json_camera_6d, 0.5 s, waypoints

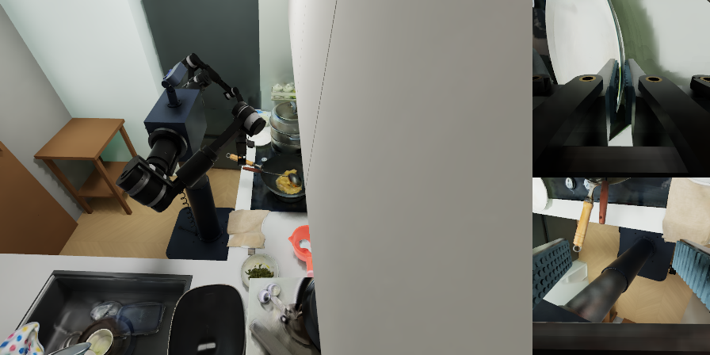R -108 -98 1152, -6 35 93, 3 94 -35, 82. L -90 -343 1952, 40 91 6, -38 10 92, 5. Camera 1159, 0 -70 -72
{"right": {"position": [-0.108, -0.098, 1.152], "rotation": [0.998, -0.002, 0.069, 0.026, 0.936, -0.350], "gripper": 0.082}, "left": {"position": [-0.090, -0.343, 1.952], "rotation": [-0.833, 0.394, -0.390, -0.380, 0.105, 0.919], "gripper": 0.005}}

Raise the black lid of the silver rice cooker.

{"right": {"position": [-0.108, -0.098, 1.152], "rotation": [0.998, -0.002, 0.068, 0.026, 0.937, -0.350], "gripper": 0.084}, "left": {"position": [-0.089, -0.345, 1.954], "rotation": [-0.828, 0.400, -0.394, -0.385, 0.106, 0.917], "gripper": 0.020}}
